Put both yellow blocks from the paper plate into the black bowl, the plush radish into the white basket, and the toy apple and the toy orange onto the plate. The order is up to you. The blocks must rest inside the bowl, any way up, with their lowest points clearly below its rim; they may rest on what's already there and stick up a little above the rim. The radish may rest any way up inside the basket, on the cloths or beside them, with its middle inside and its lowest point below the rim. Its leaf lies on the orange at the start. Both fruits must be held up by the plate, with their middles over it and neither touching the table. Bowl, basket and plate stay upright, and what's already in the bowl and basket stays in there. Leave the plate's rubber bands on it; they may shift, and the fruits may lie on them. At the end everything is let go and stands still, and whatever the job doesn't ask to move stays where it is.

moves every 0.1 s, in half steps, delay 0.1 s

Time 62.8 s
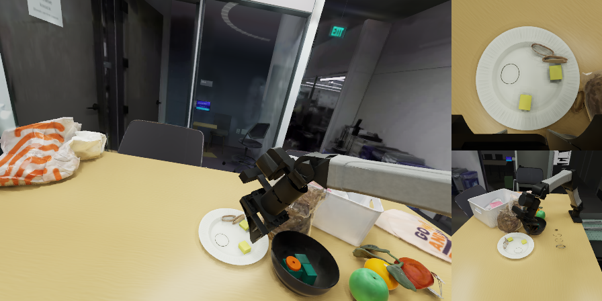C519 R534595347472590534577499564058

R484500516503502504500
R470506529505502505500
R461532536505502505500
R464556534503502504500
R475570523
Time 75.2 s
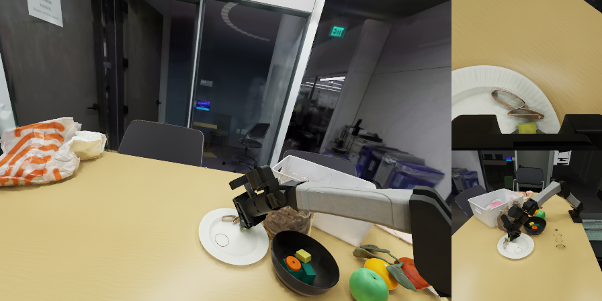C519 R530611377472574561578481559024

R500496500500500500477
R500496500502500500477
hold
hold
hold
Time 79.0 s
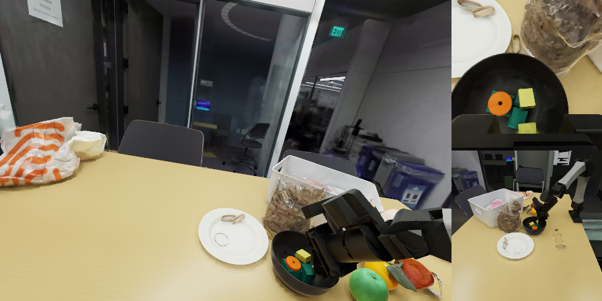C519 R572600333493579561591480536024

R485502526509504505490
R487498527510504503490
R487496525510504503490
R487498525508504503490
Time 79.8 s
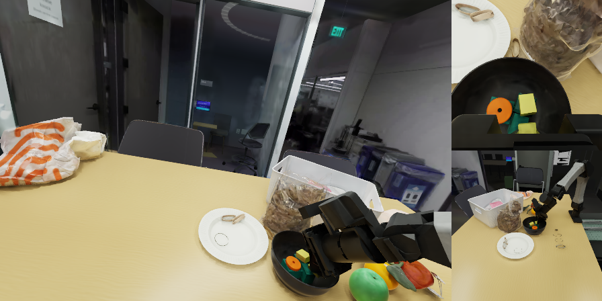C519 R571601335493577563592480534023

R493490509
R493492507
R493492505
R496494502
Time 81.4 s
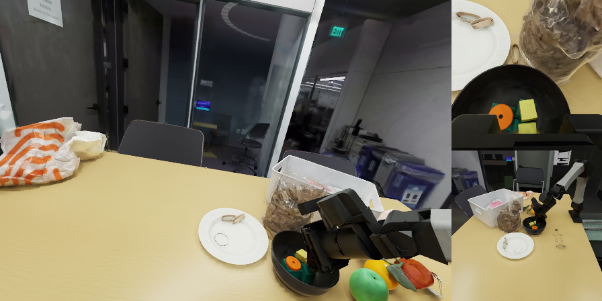C519 R569600337493576565592481533023

R502502498500500500517
R502502496
hold
hold
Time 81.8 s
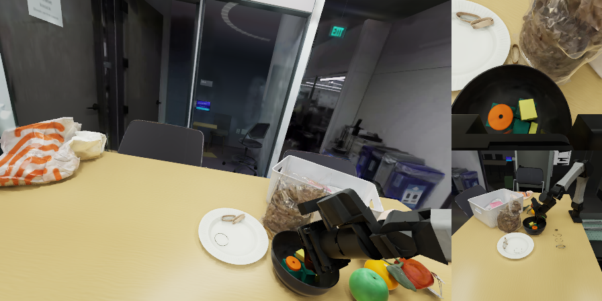C519 R569600337493576565592481533040

R502502498
hold
R502480498
R502458498
R506420499
R506382503
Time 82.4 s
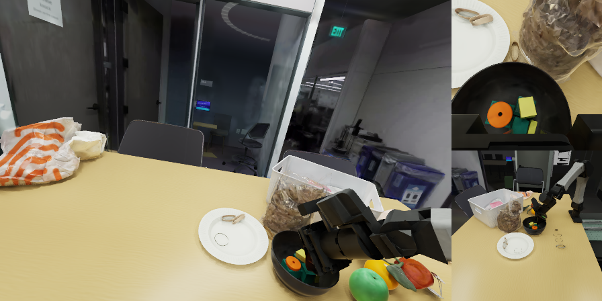C519 R570599335494578563592480534040

R536376504503498504500
R570394501
R620446492496492500534
R650484490490486497534
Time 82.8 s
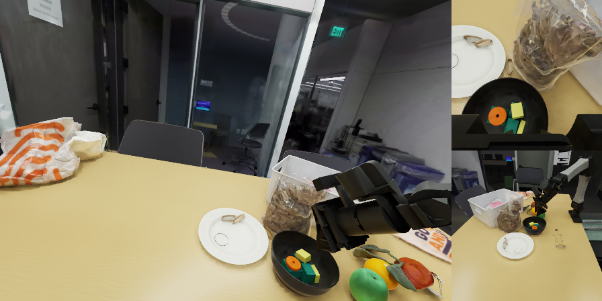C519 R577581338492574567594482530052

R661510485486478498522
R657520481484468500500
R645516483483458504500
R637514484485450506500
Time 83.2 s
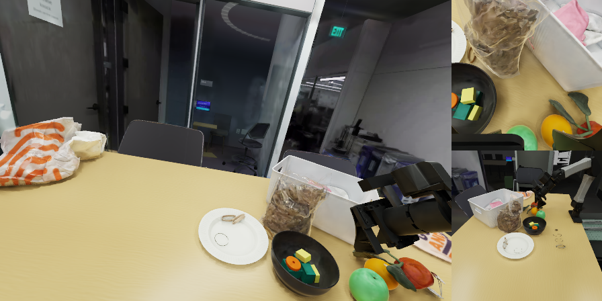C519 R608582338493578563594483531074

R633512486485444508500
R629510485485438510500
R616508492484434512500
R607506497486434512500
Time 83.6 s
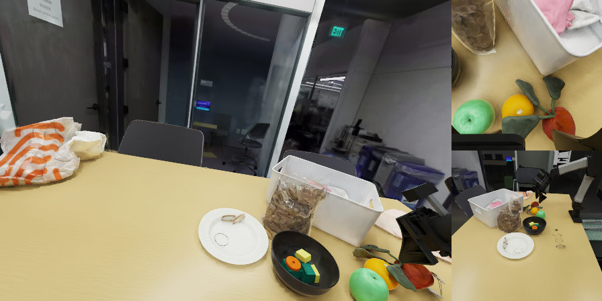C519 R635584337482583553589490545074

R585504494488436513500
R570502490488442513500
R548500490491450511500
R534500488493460509500
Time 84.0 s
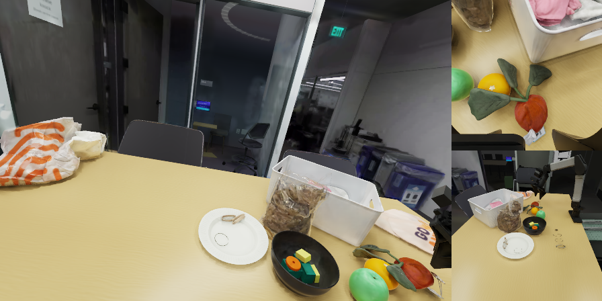C519 R652585338470586541577497564074

R512500487497470510500
R499498490499480508500
R493498495501488508500
R494496501503492506500
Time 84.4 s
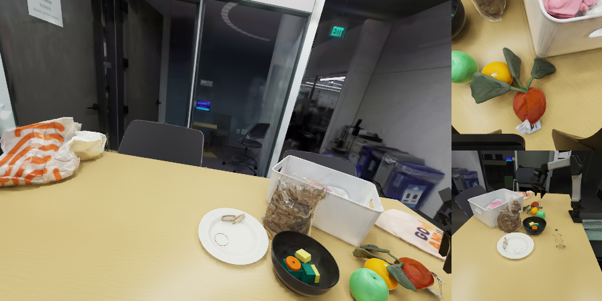C519 R654586336464587535570500571074

R497496506505494507500
R499496508505494505500
R501496506503496504500
R502498504
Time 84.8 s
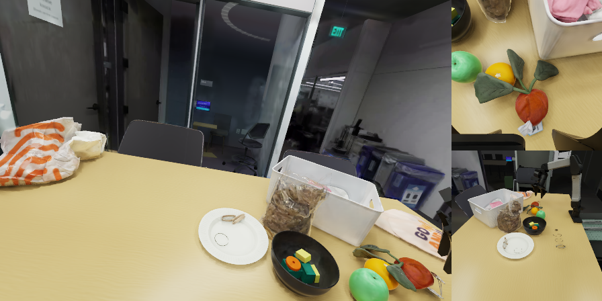C519 R653585336462585535569500573074

hold
hold
hold
hold
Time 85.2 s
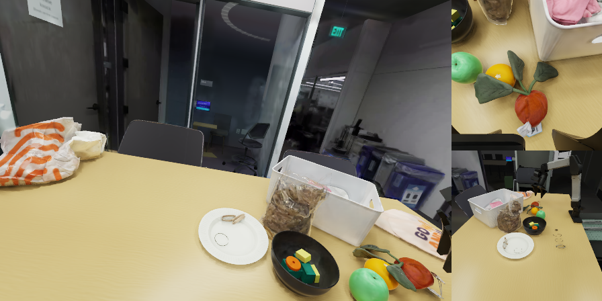C519 R653585336461585535568501573074

hold
R492510513
R483518524
R473536541
R465552554
R472570549
R484584530502506496500
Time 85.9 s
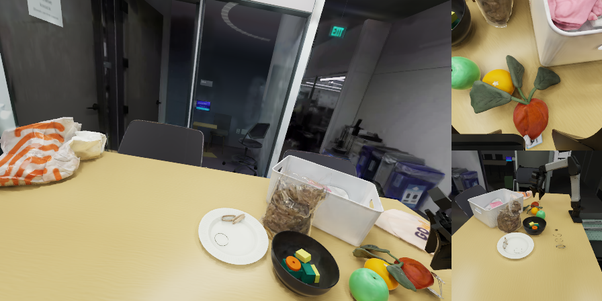C519 R648590342459585534566502575074

R498580516500508496500
R502570514502506496500
R506552517505506495500
R506544513505506495500
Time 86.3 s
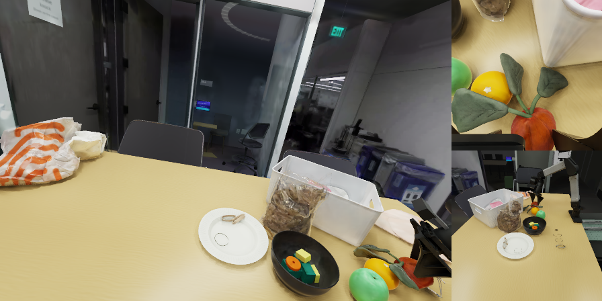C519 R647600343459584535567502574074

R503540504500504496500
R502536502
R502526502
R500520502
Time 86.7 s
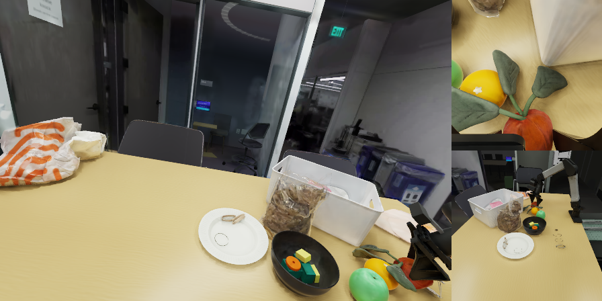C519 R648604344459584535567502574074

R500516500
R500516498
R500516498
R498516498
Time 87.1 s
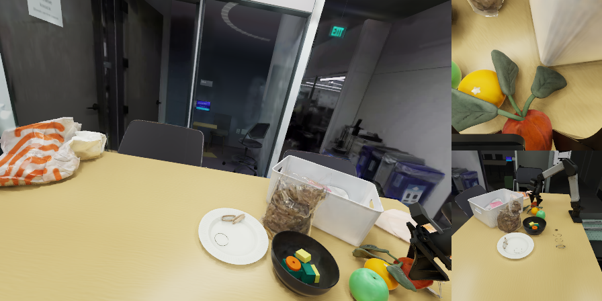C519 R648604344459584535567501574074

R500512498
R502508498
R502504498
hold
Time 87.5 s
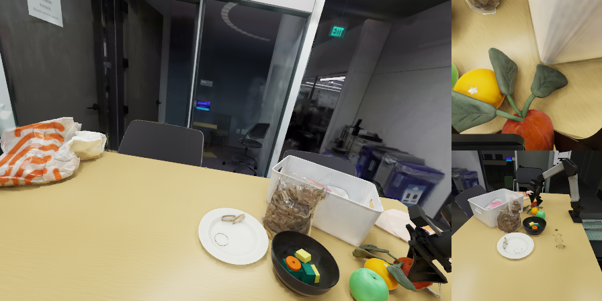C519 R648606344460585536568501573074

hold
hold
hold
hold
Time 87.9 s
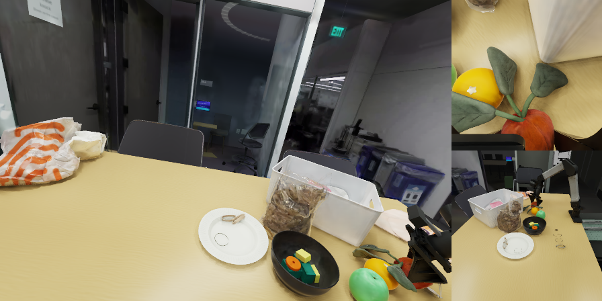C519 R648606344461585536569501573074

R498500500500500500460
R498500500500500500460
R498498500502500500460
R500498500502500500460
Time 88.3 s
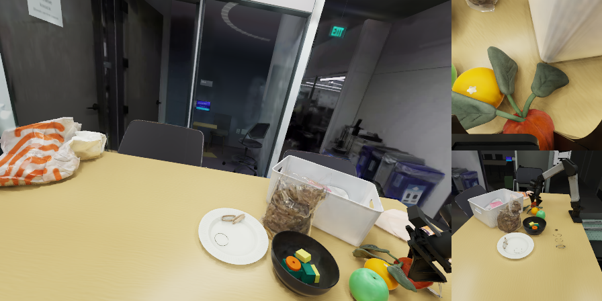C519 R648606344461585535569501573064

R500498500502500500460
hold
hold
hold
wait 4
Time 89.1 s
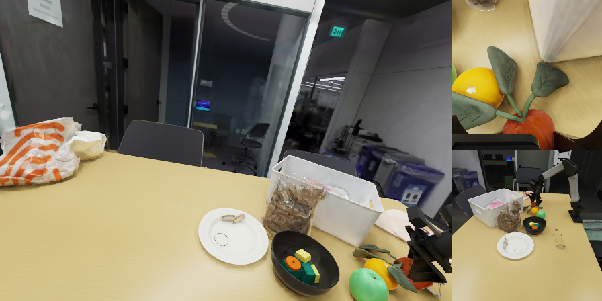C519 R648606344462585536569500573064

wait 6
R498478502
R498458502
R500420500
R504384498
R523344493507510505490
R535326480513518510490
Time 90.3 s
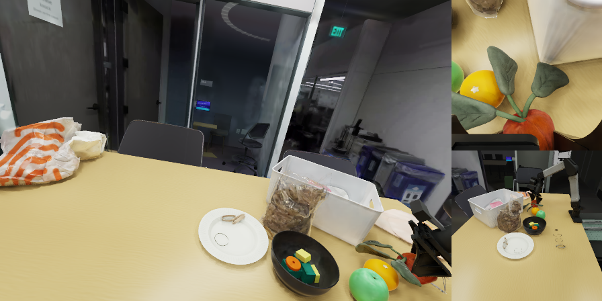C519 R649595344462585536569500572064

R545324463518532518490
R548332451521544525490
R531340463521550529490
R514344482523554529490
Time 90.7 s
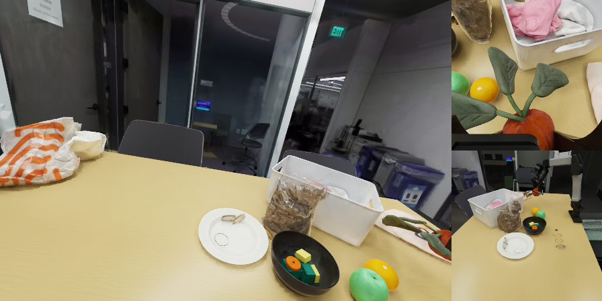C519 R660570340467577555583496556064

R485364524523556523490
R461384552524558521490
R451414575525564513490
R457436587524570505490
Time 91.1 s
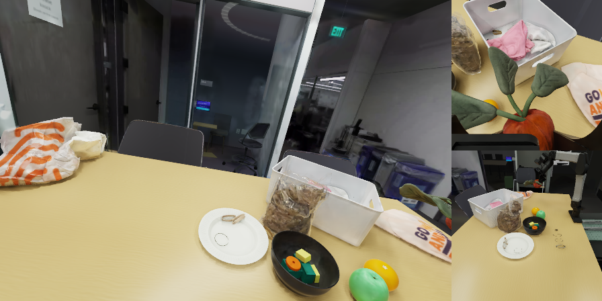C519 R656553344476568570594499533064

R469462585520578498490
R486470585521586494490
R494472584521590491490
R496468582524592487490
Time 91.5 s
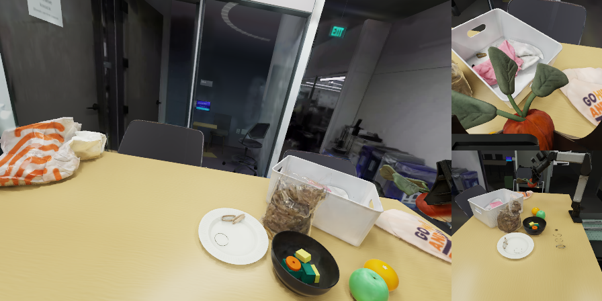C519 R645552356499565576600496504064

R495464588526592481490
R495472594523592479490
R492490616521582478490
R490496634519570474490
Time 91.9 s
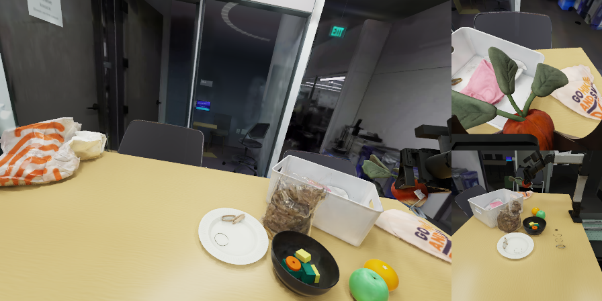C519 R637551369531558576595488471064

R501514643520550472490
R506526648518534470490
R517552639515522474490
R520570635513514477490
